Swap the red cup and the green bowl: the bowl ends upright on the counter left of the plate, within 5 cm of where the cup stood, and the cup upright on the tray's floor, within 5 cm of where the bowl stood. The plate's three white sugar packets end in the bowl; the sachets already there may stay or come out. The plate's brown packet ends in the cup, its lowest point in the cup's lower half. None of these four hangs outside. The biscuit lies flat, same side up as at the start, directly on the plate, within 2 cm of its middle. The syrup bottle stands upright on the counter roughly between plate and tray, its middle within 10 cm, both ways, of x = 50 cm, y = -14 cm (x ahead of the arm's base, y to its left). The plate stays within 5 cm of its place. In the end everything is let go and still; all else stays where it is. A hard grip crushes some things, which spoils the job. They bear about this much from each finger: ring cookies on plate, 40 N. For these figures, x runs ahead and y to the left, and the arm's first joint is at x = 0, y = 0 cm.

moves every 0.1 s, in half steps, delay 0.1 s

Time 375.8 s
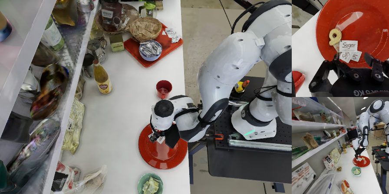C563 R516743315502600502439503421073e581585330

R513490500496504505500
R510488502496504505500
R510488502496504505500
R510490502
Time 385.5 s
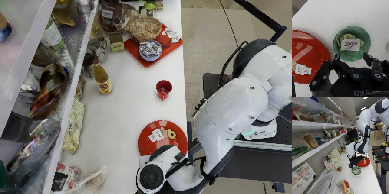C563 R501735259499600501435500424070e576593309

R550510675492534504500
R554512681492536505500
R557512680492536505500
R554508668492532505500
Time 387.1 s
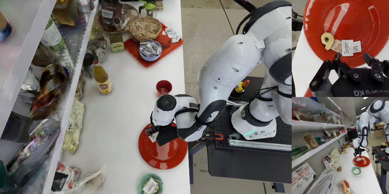C563 R514742318496600499410496456070e581585328

R506492500
R503494499
hold
hold
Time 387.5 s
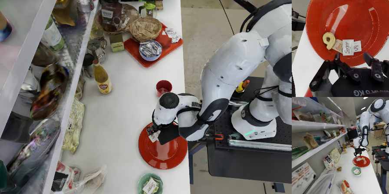C563 R515741319495600498410494456070e583584329

hold
R498504499
R497504501
R497504501
R497504501
R498504499
R498504499
R498504499
R502526494502496494480
R508548490505492491480
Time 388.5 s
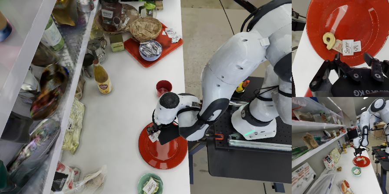C563 R515741319495600498411494456068e583584329

R506560489505492491483
R501564492505494493493
R492552497503496497500
R488538504
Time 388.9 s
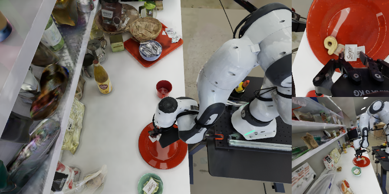C563 R517747317499600498411498454050e579587328

R487528506
R489522507
R489516507
R492510505
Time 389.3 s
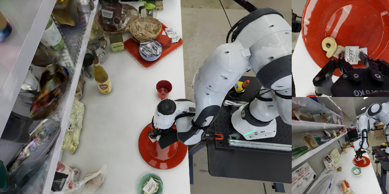C563 R517751317499600498411498454050e575590328

R492508505
R492506505
R492506505
R492506505
R492506504
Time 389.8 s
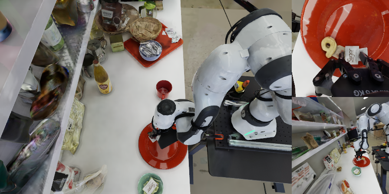C563 R517751317499600498411498454050e575590328

R495504502
hold
hold
hold
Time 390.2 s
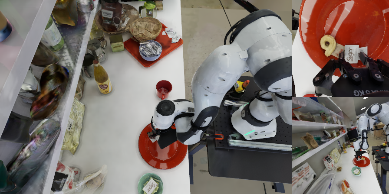C563 R516752317498600499412498452050e574591327

R500502500500502500477
R500502500500502500477
R501502498500502500479
R503504497500502500487
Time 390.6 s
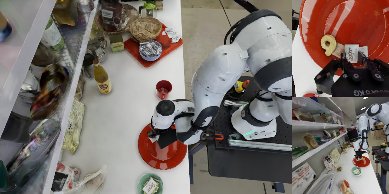C563 R515751318498600499412498452040e574591327

R503504497500502500487
R503504497500500500487
R503504497
R503504497
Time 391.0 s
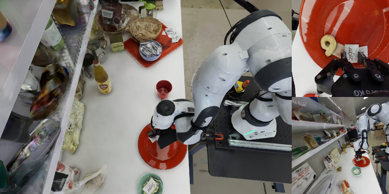C563 R515751317498600500412498453039e575591326

R503504497
R503504497
R503504497
R503504497
R503504497
R503504499
R504504499
R504504499
R504504499
R504504499
R504504499
R504504499
R504504499
R504504499
R504504499
R503484497
R503462497
R502440482
R499418468
R494410428
R493408395
R489414360502502494490
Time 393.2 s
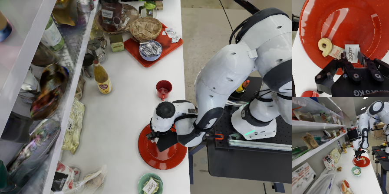C563 R513747313497600500412497452039e577588325

R485420341502502494490
R481428334502502494490
R477436334
R475450340
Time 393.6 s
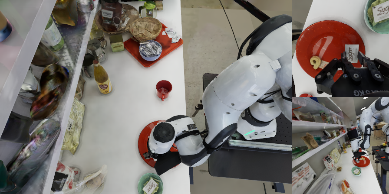C563 R510737286497600500412498453039e583586315

R471464343
R473486363
R473500380
R477524415502500494490
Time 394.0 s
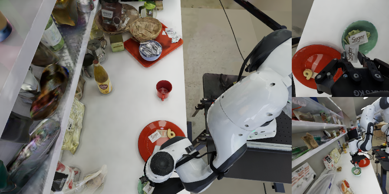C563 R507732265497600500412497453039e583588308

R482538443
R487540472
R490536488
R491516495
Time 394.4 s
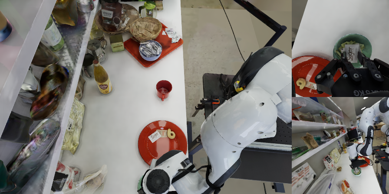C563 R505740254499600501412499452039e578595301

R491498495
R491484497
R492480497
R494480498
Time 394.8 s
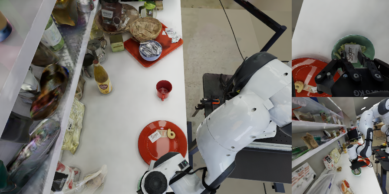C563 R505743253499600501412500452039e576597300

R498482499
R501484503
R505488504
R507490505
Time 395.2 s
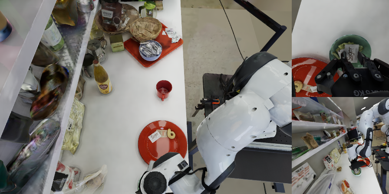C563 R503742253498600500412499453039e576597300

R508490503
R508494503
R508496501
R506500502
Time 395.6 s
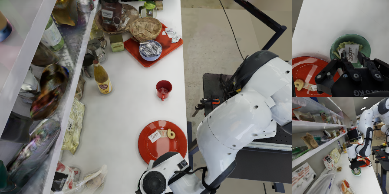C563 R504740253499600501412500453039e577596300

R506502502
R506502502
hold
hold
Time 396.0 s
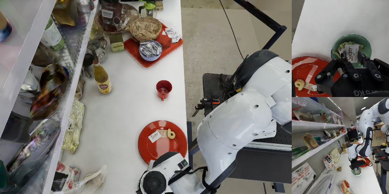C563 R504740253500600501412500453039e577596301

hold
hold
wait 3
R498500499498500499514
R498498499498500499511
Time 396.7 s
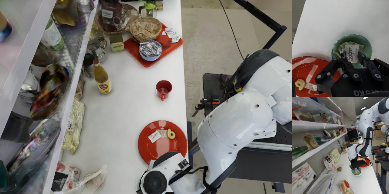C563 R505740253500600501412500453039e577596301

R498480499500500500511
R498460499
R502454518500484500500
R509454539501466498500
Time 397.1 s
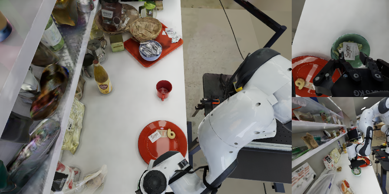C563 R504739253499600500412499453049e577595301

R517474576501440498500
R523492608501420498500
R524508628503408499500
R523514631500402500500
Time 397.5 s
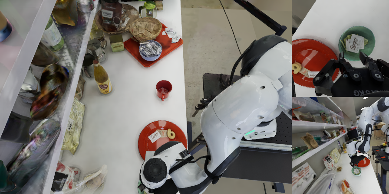C563 R505734263500600500429500429049e580590308

R522516627499398502500
R522516623499396502500
R522516621499394502500
R521514618499394504500
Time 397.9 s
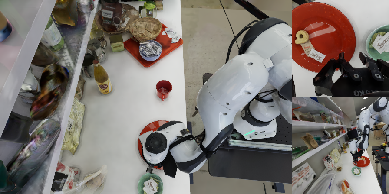C563 R508737281501600500466500406049e579588318

R519514619499396504500
R517514619499396504500
R515512612499402502500
R512512602499408502500
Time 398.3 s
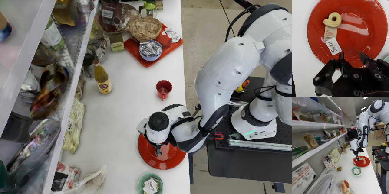C563 R512740302501600500524500403049e579587329

R507508575499428504500
R503504552497444503500
R499500525499466504500
R495498509499480504500
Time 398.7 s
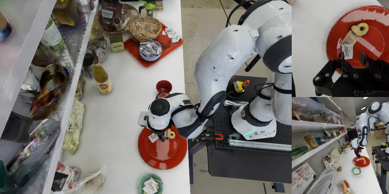C563 R514742315501600500556499417049e580586336

R492498499499488504500
R492496497499492504500
R492496499
R490498503
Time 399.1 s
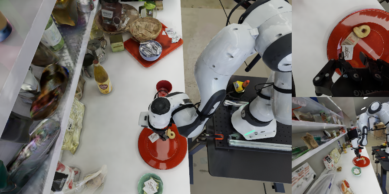C563 R514742315501600499560499420049e580586337

R492498504
R495500502
hold
hold
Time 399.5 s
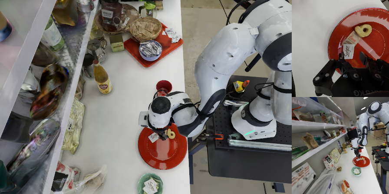C563 R513741316500600499562499421049e580586338

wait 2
R498524499500506500500
R496546501500510500500
R496560501501510498500
R497568497501508498500
R494560494501506498500
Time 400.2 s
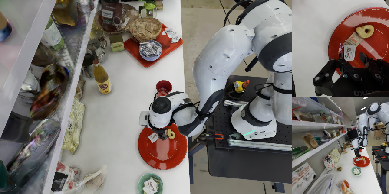C563 R514745316499600499560500420049e578588338

R488548493501506498500
R485538495503506499500
R484532496502506501500
R484526496
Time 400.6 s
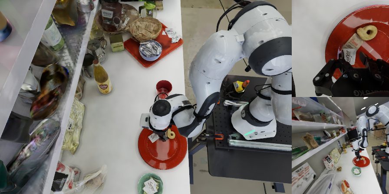C563 R515750316500600499560499420049e575591338

R486522497
R488518498
R488516498
R488516498
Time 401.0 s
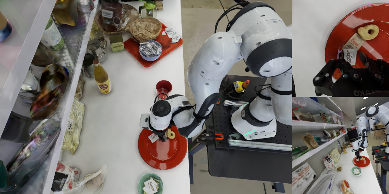C563 R514751316499600498560499420049e574592337

R489514496
R492512497
R496508499
hold
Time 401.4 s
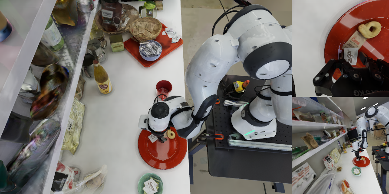C563 R513752315499600499558500419049e572593336

hold
R501502503
R501502503
R501502503
R501502503
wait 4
R501502503501500498477
R501502503501500498477
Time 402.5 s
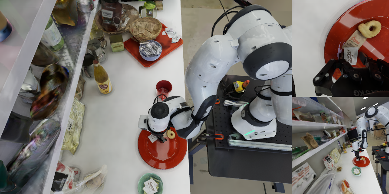C563 R513752315499600499558500419048e572593336

R504504501501500498480
R508504495499498497487
R508504495499498497487
R508504495499498497487
R508504495
R508504495
R508504495
R508504495
R508504495
R508504495
R508504495
R508504495
R508504495
R508504495
R508504495
R508504495
R508504495
R508504495
R508504495
R508504495
R508504495
R508482495
R509458493
R506434472
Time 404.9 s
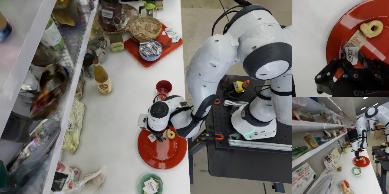C563 R512752316499600500558500418039e572593336

R502412454
R495400409
R494398370
R491404335
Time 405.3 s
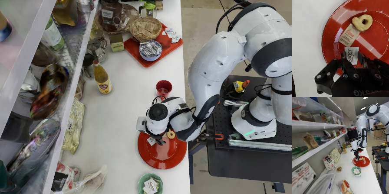C563 R510745308499600498559499419039e575590335

R492412314
R491428307
R489440307
R487460323
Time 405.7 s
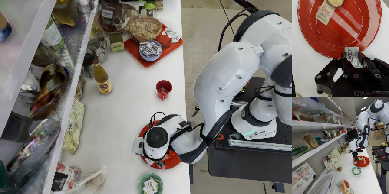C563 R508737285499600499560500420039e578588327

R487478336
R488508373499504496490
R490532405499504496490
R492542446
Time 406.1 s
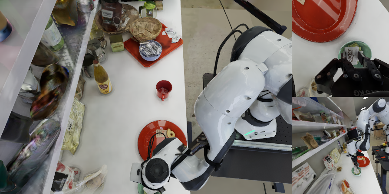C563 R506734258498600499560500420039e575592316

R492544474
R492524487
R493504489
R494486487
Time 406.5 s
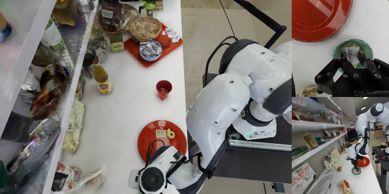C563 R506742255501600500559499419039e570598313

R497480486
R498482487
R500482487
R500482489
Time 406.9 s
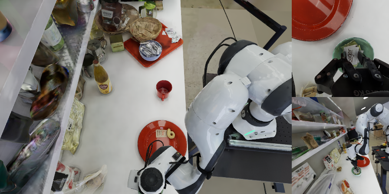C563 R505742254501600499558499419039e569599313

R501484496
R501486503
R502490507
R504492508
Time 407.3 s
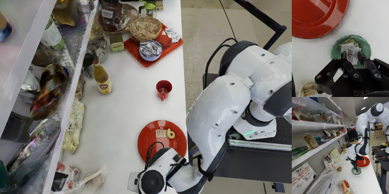C563 R505741252500600499558499419039e570598312

R506496506
R509500505
R509500503
R506500502
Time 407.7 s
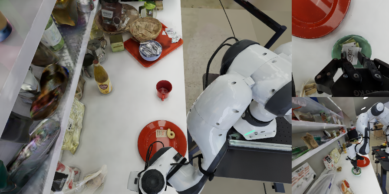C563 R505740253499600499558500419039e571598312

hold
hold
hold
hold
R500498500500500500514
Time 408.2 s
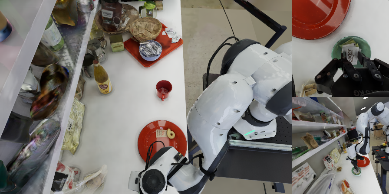C563 R505740253500600500559500419039e571597312

R500496500500500500511
R500480500500500500511
R500462500
R508456520501508498500
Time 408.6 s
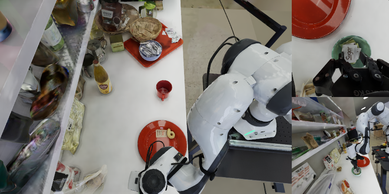C563 R505739253499600500559500419050e571596313

R516456540499514497500
R531476585499526496500
R542496626498536495500
R549512660497546497500
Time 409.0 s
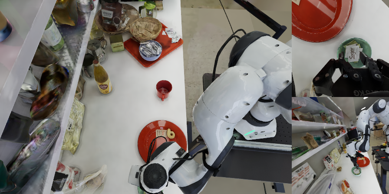C563 R505734258498600501554501416050e575593314

R552518674496550501500
R555520677496554501500
R557516673495554502500
R552514663495552502500
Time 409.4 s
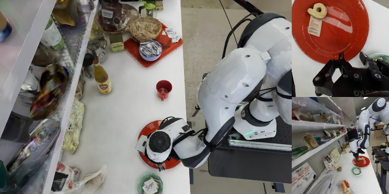C563 R512738287501600502530501405050e580587323

R548512655495550502500
R540510631497544503500
R533508610497538503500
R522504574497528503500
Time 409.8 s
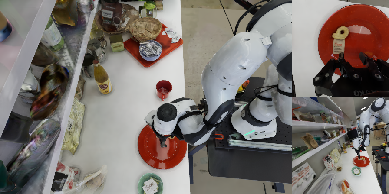C563 R519741312501600501506501400050e583584330

R515502548497520503500
R505500523497512503500
R499498508497508503500
R496498501497504503500
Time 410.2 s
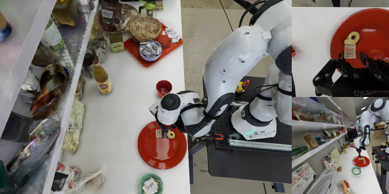C563 R522741320500600501496501400050e585583332

R494498498
R494498498
R494500498
R496500499
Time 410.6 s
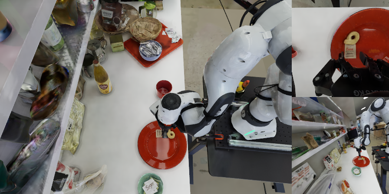C563 R522741320500600501495501400050e585583332

hold
hold
hold
hold
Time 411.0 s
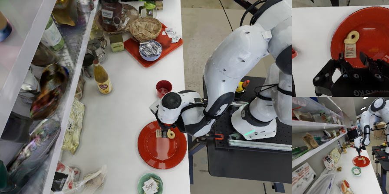C563 R522741320499600500494500400050e585583333

hold
hold
hold
R498524495501502498500
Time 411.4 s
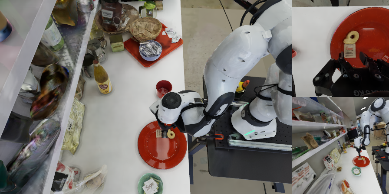C563 R522741320499600500495500400050e585583333

R496548492
R496562492
R494572494
R491562497
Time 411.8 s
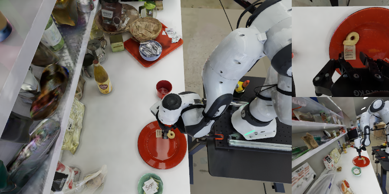C563 R523744319499600499495499400050e583584333

R486550497
R485538499
R485532501
R485524501
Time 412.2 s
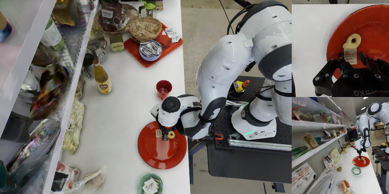C563 R523750319500600498495498400050e578588332

R487520502
R487516502
R489516502
R489514502
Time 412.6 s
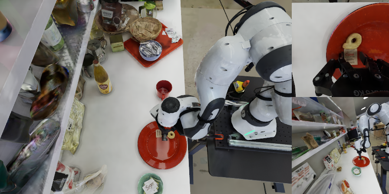C563 R523751319500600498495498400050e577589332

R489516500
R489514500
R494512500
R497508503
